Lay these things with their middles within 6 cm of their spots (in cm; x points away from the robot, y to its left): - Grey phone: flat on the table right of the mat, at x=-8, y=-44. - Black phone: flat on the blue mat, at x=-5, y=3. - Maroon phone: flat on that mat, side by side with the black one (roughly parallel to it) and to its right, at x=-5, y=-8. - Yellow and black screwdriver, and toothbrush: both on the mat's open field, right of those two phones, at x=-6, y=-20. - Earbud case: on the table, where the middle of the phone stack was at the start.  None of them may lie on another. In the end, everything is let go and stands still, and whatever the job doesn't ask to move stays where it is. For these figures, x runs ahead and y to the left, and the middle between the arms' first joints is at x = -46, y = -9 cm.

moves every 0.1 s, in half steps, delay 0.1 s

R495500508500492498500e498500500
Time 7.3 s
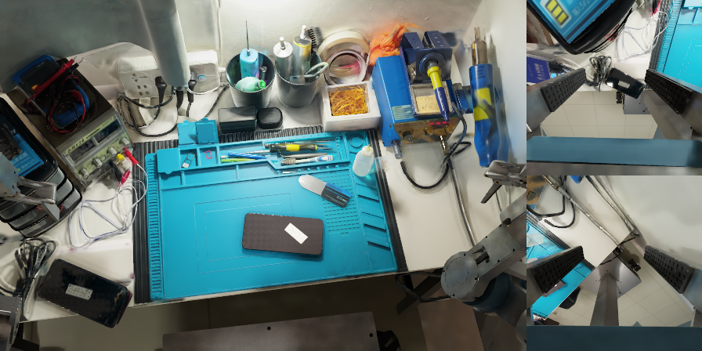C565 R605707330501600498579498439093e572676296 L402705328502600498599498510092e388673282

R483502528503474494500e494502495 L502496502
R462506554503448492500e487502491 L502496502
R434512573503424490500e481502488
R398518583505408489500e478504481
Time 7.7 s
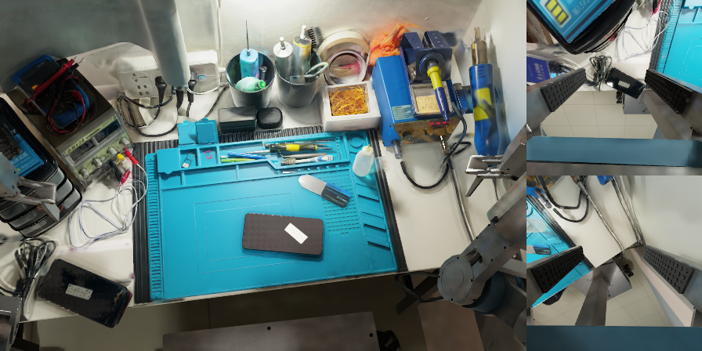C565 R593709344507600502598494482093e569676294 L402705328502600498599498510092e388673282

R362528583505396491500e474504479
R330540568501390492500e474502479
R307552539499388494500e474502477
R296564506496390496500e475504475
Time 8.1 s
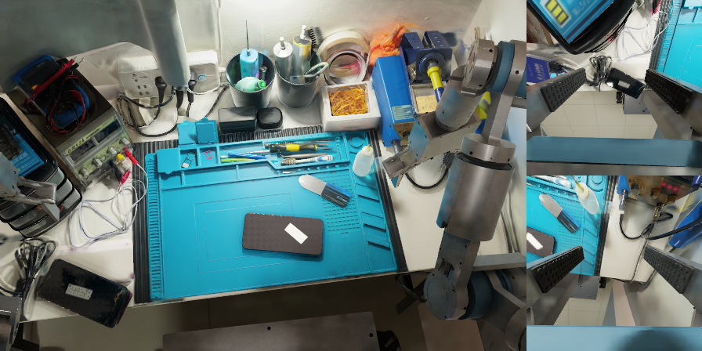C565 R554719355506599509578489562093e564676290 L402705328502600498599498510092e388673282

R304574472492400499500e476504477
R323578446490410501500e480502480
R351574431490424503500e484502482
R387564429488440503500e486502484
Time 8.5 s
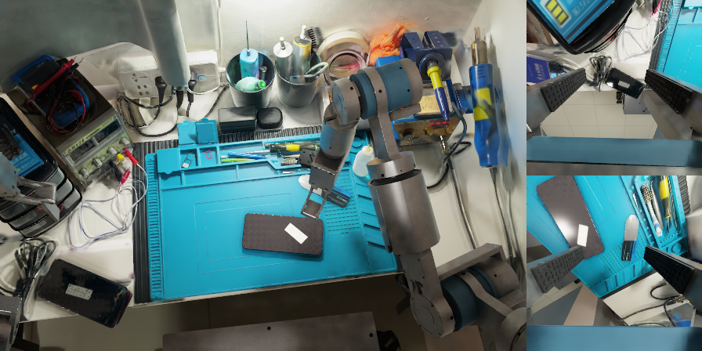C565 R518735344500600503524497597093e560677286 L402705328502600498599498510092e388673282

R422550439490456501500e489500489
R458530463496476500500e497502494
R489512487500492500500e500502498
hold
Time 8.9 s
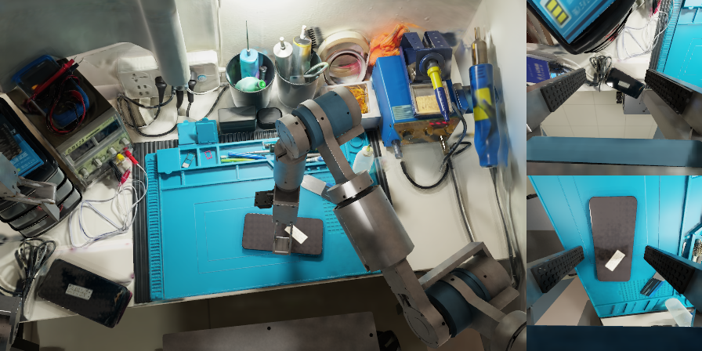C565 R510740337500600500508500600093e559677284 L402705328502600498599498510092e388673282

hold
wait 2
R502512502
R504522500
R504524500
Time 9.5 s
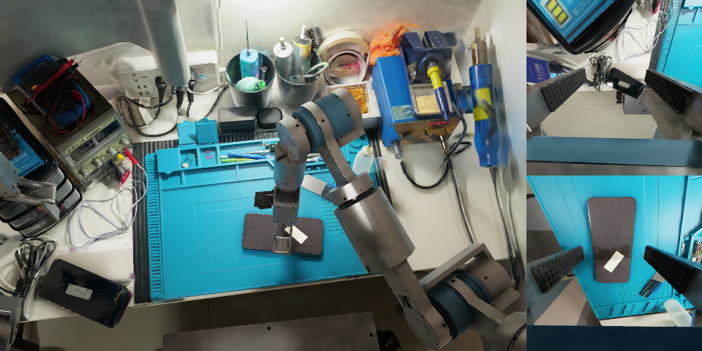C565 R510742337500600501508499600093e560678284 L402705328502600498599498510092e388673282

R504522498e526508521
R502512498e529506527
R504510502
R502514502
